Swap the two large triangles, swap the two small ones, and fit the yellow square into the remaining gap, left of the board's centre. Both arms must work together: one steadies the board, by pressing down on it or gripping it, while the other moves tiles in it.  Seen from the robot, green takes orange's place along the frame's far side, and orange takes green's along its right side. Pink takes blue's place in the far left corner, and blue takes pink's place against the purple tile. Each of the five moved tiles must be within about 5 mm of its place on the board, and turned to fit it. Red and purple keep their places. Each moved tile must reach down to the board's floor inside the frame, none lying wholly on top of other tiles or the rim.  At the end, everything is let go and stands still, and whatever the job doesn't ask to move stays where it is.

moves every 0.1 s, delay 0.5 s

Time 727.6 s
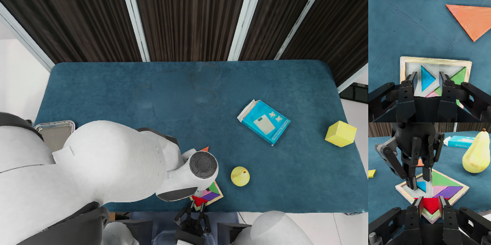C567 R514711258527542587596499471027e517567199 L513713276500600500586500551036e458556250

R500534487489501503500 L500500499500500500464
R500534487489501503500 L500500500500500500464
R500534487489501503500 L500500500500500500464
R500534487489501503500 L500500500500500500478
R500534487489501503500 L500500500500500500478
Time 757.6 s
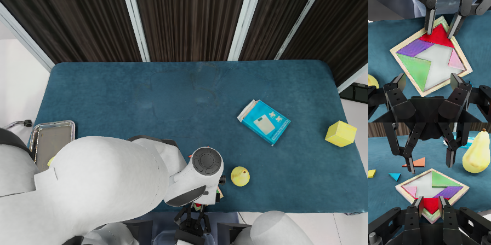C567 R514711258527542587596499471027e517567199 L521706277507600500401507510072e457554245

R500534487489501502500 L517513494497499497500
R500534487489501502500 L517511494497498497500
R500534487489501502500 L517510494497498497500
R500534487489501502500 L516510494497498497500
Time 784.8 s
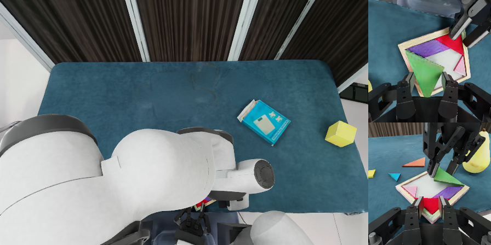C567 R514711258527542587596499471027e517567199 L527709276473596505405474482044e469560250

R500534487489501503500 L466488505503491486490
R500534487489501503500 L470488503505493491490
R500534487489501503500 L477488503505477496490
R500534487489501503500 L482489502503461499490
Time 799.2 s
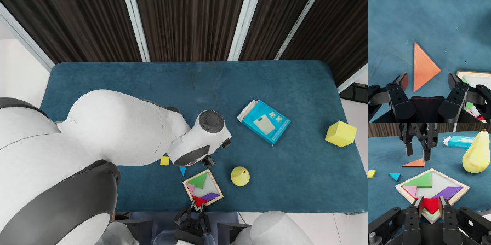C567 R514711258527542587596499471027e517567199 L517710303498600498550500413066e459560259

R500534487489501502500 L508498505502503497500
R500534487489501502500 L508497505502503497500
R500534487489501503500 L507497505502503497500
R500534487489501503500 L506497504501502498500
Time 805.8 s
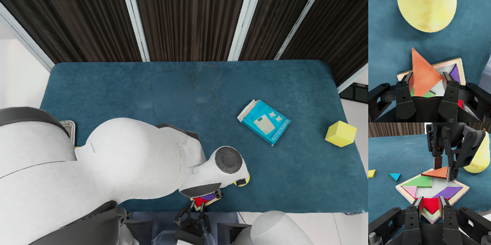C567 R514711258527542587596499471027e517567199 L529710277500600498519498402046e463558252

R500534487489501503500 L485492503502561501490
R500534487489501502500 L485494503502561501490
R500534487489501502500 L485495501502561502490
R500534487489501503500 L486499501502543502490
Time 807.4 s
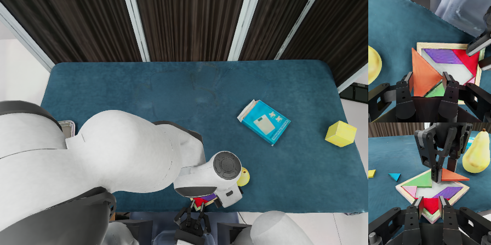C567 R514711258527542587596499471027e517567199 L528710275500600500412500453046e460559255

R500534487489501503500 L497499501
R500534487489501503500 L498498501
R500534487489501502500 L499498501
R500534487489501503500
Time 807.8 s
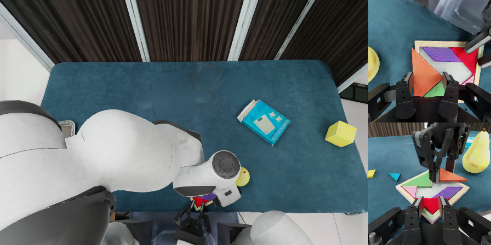C567 R514711258527542587596499471027e517567199 L527710276500600499411500454046e459559255

R500534487489501503500
R500534487489501503500
R500534487489501502500
R500534487489501502500
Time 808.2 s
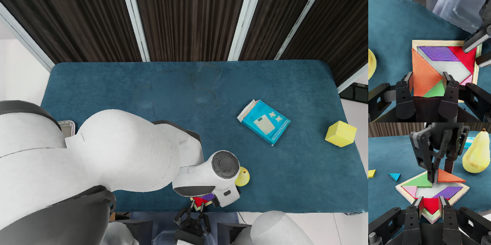C567 R514711258527542587596499471027e517567199 L526711276499600499411499454046e459559255

R500534487489501502500
R500534487489501502500
R500534487489501503500
R500534487489501502500
R500534487489501503500 L500500501
R500534487489501503500 L500502500
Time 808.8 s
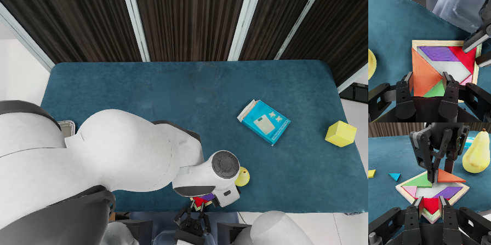C567 R514711258527542587596499471027e517567199 L526710275499600499411499455046e459559255

R500534487489501503500 L500504500
R500534487489501503500 L500505500
R500534487489501502500 L500506500
R500534487489501502500 L500506500
R500534487489501503500 L500506499
R500534487489501503500 L501506499
R500534487489501503500 L501505498500501500515
R500534487489501503500 L502505498500500500515
R500534487489501502500 L503504497500500499515
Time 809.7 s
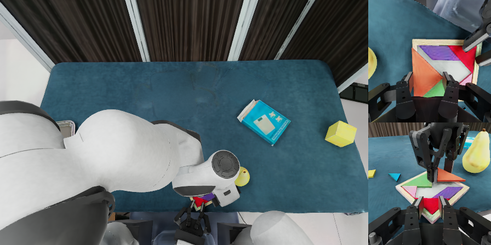C567 R514711258527542587596499471027e517567199 L526710276499600500411499454046e459558255

R500534487489501502500 L503504498499500499512
R500534487489501502500 L503502498497499503505
R500534487489501503500 L503500498494499507500
R500534487489501503500 L503499498493499511509
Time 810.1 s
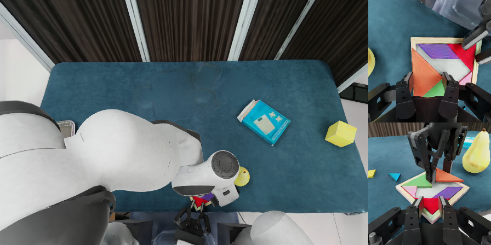C567 R514711258527542587596499471027e517567199 L525711276498600501411499455049e459559255

R500534487489501502500 L506497498491499513505
R500534487489501503500 L508497498492500509500
R500534487489501502500 L508499498493501504500
R500534487489501502500 L507500497494501501500
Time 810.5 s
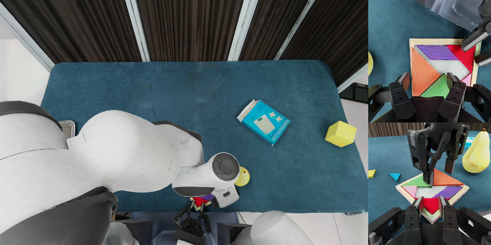C567 R514711258527542587596499471027e517567199 L524711276496600500411496455065e460559256

R500534487489501503500 L505500496495501501500
R500534487489501502500 L504499497495501501500
R500534487489501503500 L504498499496501501500
R500534487489501503500 L505498499497501500500
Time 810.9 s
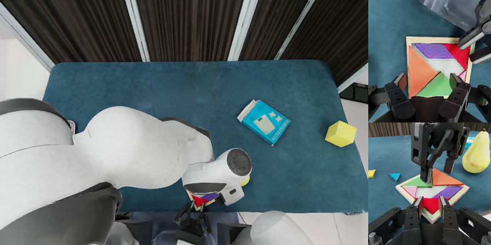C567 R514711258527542587596499471027e517567199 L525711276486599497413486454070e461560257

R500534487489501503500 L503499500
R500534487489501502500
R500534487489501503500
R500534487489501503500
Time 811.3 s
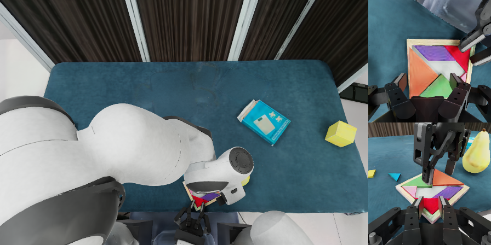C567 R514711258527542587596499471027e517567199 L525711275485599494413484454070e461561259

R500534487489501503500
R500534487489501502500
R500534487489501502500
R500534487489501503500 L500499500500500500464
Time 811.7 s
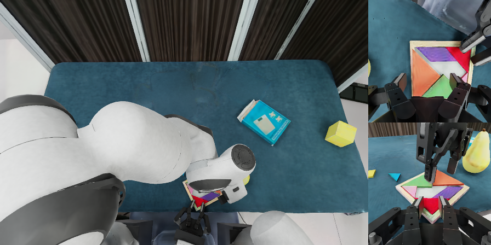C567 R514711258527542587596499471027e517567199 L526711275485599493412483455070e461561259

R500534487489501503500 L500499500500500500464
R500534487489501503500 L500499500500500500464
R500534487489501503500 L500499500500500500479
R500534487489501503500 L498500500500500500494
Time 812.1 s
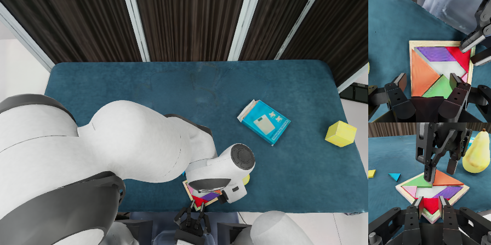C567 R514711258527542587596499471027e517567199 L526711275485599492412483455070e461561260

R500534487489501503500 L496501499
R500534487489501503500 L496500499500500501512
R500534487489501503500 L496499499500500501512
R500534487489501502500 L497494499500500501512
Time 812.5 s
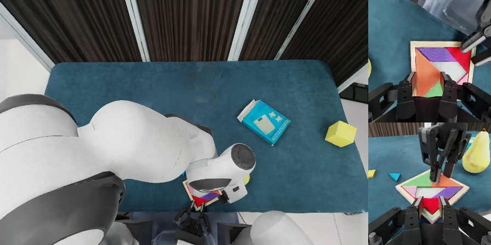C567 R514711258527542587596499471027e517567199 L527711275486599492412484455034e461561260

R500534487489501503500 L499489500
R500534487489501503500 L496488504501500499500
R500534487489501502500 L491488509503500498500
R500534487489501503500 L478489519505500496500
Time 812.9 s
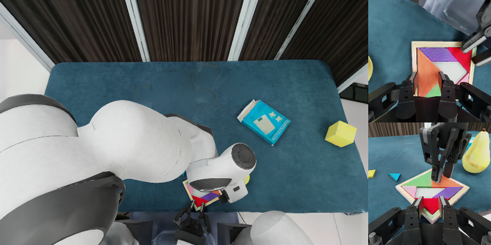C567 R514711258527542587596499471027e517567199 L526711275485599492412483455045e461561260

R500534487489501503500 L467491525506500495500
R500534487489501502500 L469492522507500494500
R500534487489501503500 L465492524507500494495
R500534487489501502500 L464492524508500493495
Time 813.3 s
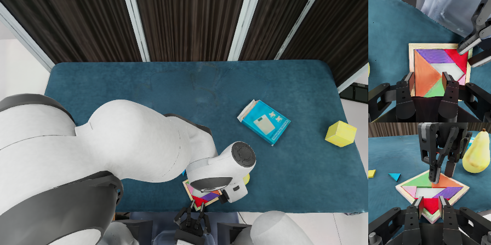C567 R514711258527542587596499471027e517567199 L526710275485598489412482455046e460561259

R500534487489501503500 L467492523508500493495
R500534487489501503500 L468493522508500494500
R500534487489501503500 L472493519508500495500
R500534487489501502500 L476494517507500495500
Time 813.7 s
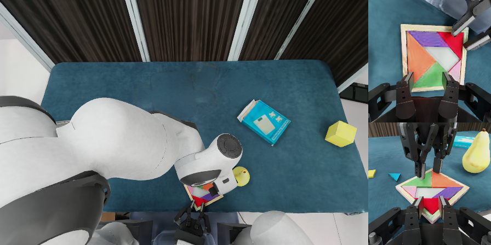C567 R514711258527542587596499471027e517567199 L517710281489599490412486455046e456559257

R500534487489501503500 L480494515507501496500
R500534487489501503500 L483494514506501496500
R500534487489501502500 L488494511506500497500
R500534487489501502500 L490495510506500498500
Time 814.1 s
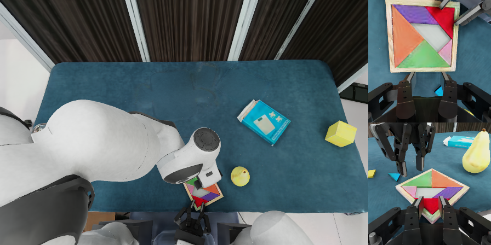C567 R514711258527542587596499471027e517567199 L508710287494600493412492454041e452556254

R500534487489501502500 L491496509506500498500
R500534487489501502500 L491497509506501498500
R500534487489501503500 L490498510506501498500
R500534487489501502500 L492497509506502498500
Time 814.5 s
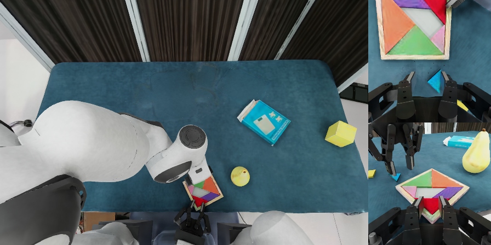C567 R514711258527542587596499471027e517567199 L504710290497600494411495454041e451556253

R500534487489501502500 L495498507505502498500
R500534487489501503500 L497498505505502499500
R500534487489501503500 L498498504505502499500
R500534487489501503500 L499498504505502499500
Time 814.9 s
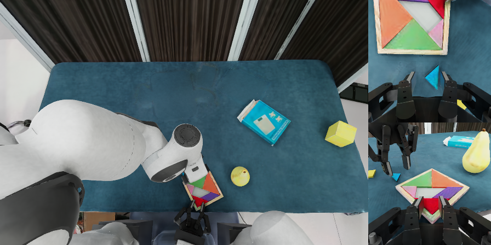C567 R514711258527542587596499471027e517567199 L502710291499600495412496453041e450556254

R500534487489501503500 L501498503504501498500
R500534487489501503500 L502497502504501498500
R500534487489501503500 L502497501504500498500
R500534487489501502500 L501498501504500499500
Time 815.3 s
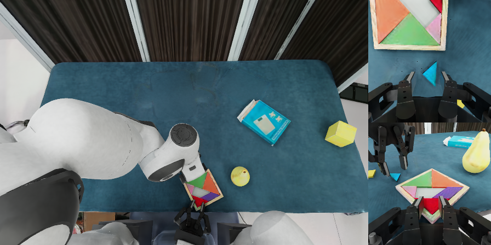C567 R514711258527542587596499471027e517567199 L500711292499600496412497453041e450556254

R500534487489501503500 L500498501
R500534487489501503500 L499497501
R500534487489501502500 L499497501
R500534487489501502500 L499497502
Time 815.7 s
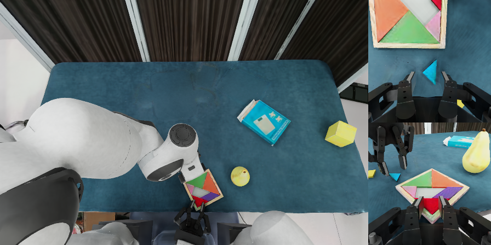C567 R514711258527542587596499471027e517567199 L500711292500600497411499454041e449556254

R500534487489501502500 L498497501
R500534487489501503500 L499498501
R500534487489501503500
R500534487489501502500
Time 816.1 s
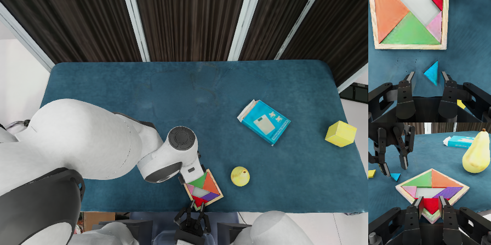C567 R514711258527542587596499471027e517567199 L501711292500600499411500454041e450556254

R500534487489501503500
R500534487489501503500
R500534487489501503500
R500534487489501502500
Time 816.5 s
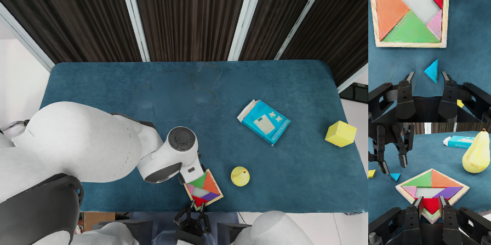C567 R514711258527542587596499471027e517567199 L500710293500600501411500454041e450555252

R500534487489501503500
R500534487489501503500
R500534487489501503500
R500534487489501503500
R500534487489501502500
R500534487489501503500 L500498499
R500534487489501503500 L500495499
R500534487489501502500 L514495500
R500534487489501503500 L526494501
R500534487489501503500 L535494503
R500534487489501502500 L533495504
R500534487489501503500 L533499504499501501460
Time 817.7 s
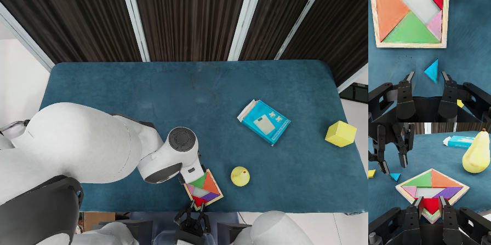C567 R514711258527542587596499471027e517567199 L501710292500600500412500453041e450555252

R500534487489501503500 L530504503498502500460
R500534487489501502500 L527508504498501500460
R500534487489501502500 L525510504497501500474
R500534487489501503500 L521511504497501500489
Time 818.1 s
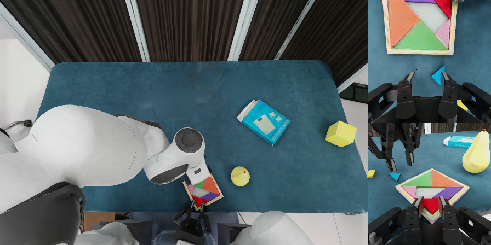C567 R514711258527542587596499471027e517567199 L507708292500600501412501453041e452555251

R500534487489501503500 L518511505497501500500
R500534487489501503500 L516510505
R500534487489501503500 L514510506
R500534487489501503500 L514509506
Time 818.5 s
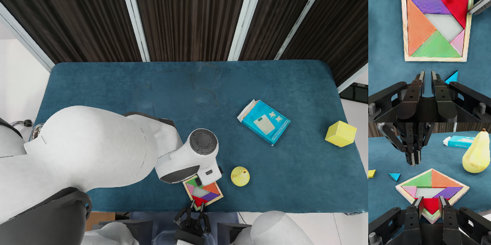C567 R514711258527542587596499471027e517567199 L515707291500600502411501454001e453556252

R500534487489501502500 L514509506
R500534487489501502500 L511509505
R500534487489501503500 L508508505
R500534487489501503500 L506508506
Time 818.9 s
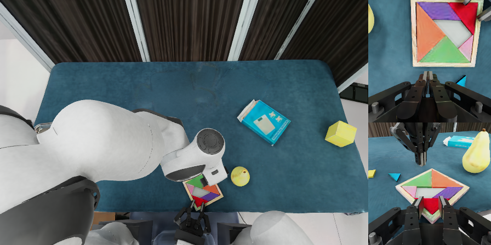C567 R514711258527542587596499471027e517567199 L518707291500600501411500454001e455557255

R500534487489501503500 L504508506
R500534487489501503500 L504508506
R500534487489501503500 L504508506
R500534487489501502500 L505507505
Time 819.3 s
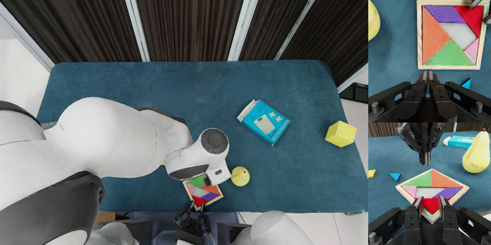C567 R514711258527542587596499471027e517567199 L521708291500600501411500454001e455558256

R500534487489501502500 L504506503
R500534487489501503500 L503503501
R500534487489501502500
R500534487489501503500
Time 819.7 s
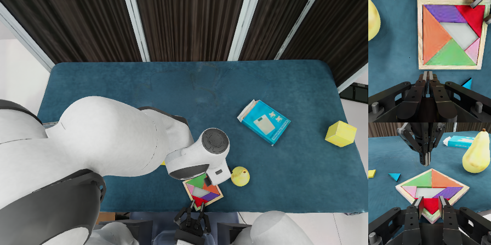C567 R514711258527542587596499471027e517567199 L521708292500600501411500455001e456559258

R500534487489501503500 L499497500
R500534487489501503500 L498497500
R500534487489501502500 L498497500
R500534487489501502500 L498497501
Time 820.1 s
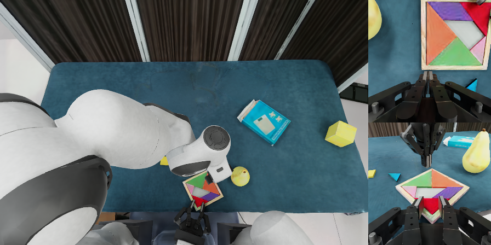C567 R514711258527542587596499471027e517567199 L522710292500600499411499455001e456560261

R500534487489501503500 L498497501
R500534487489501503500 L498497501
R500534487489501503500 L498497501
R500534487489501503500 L498497501
R500534487489501503500 L498497500
R500534487489501503500 L498498500
R500534487489501503500 L498499499
R500534487489501503500 L498500498
R500534487489501503500 L498500497
R500534487489501503500 L498501497
R500534487489501503500 L499500497
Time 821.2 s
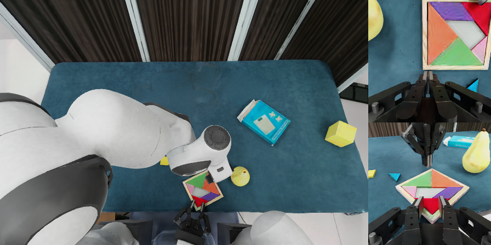C567 R514711258527541587596499471027e517567199 L522710293500600500411500455001e456560261

R500534487489501503500
R500534487489501503500
R500534487489501502500
R500534487489501503500
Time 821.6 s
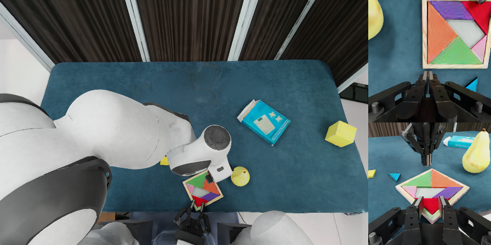C567 R514711258527541587596499471027e517567199 L522710293499600500411499455001e456560260

R500534487489501503500
R500534487489501502500
R500534487489501503500
R500534487489501503500 L499502499
R500534487489501502500 L498504497
R500534487489501502500 L499505497
R500534487489501503500 L500506498
R500534487489501503500 L501505499
R500534487489501502500 L502505500
R500534487489501503500 L502505501
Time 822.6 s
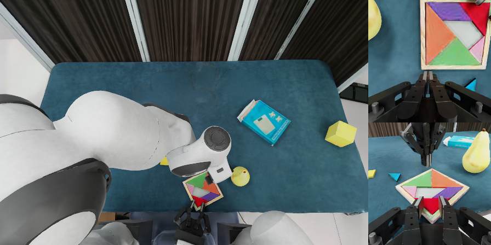C567 R514711258527541587596499471027e517567199 L522710292499600500411499455001e456560260

R500534487489501503500 L502505502
R500534487489501503500 L502505502
R500534487489501503500 L502505502
R500534487489501503500 L502504501
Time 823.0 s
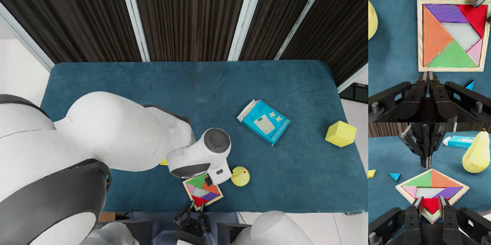C567 R514711258527541587596499471027e517567199 L521710291498600500411498455001e456560260

R500534487489501503500 L502504500
R500534487489501502500 L502504499
R500534487489501503500 L502504499
R500534487489501503500 L502503499
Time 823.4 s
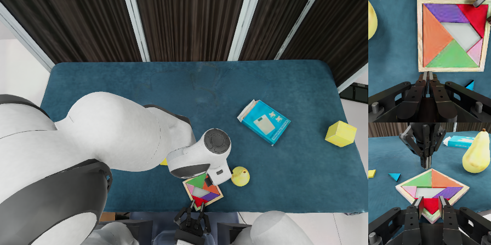C567 R514711258527541587596499471027e517567199 L521710291499600500411499455001e456560260

R500534487489501503500 L502503500
R500534487489501502500 L502501501
R500534487489501503500 L502500502
R500534487489501503500 L502499502
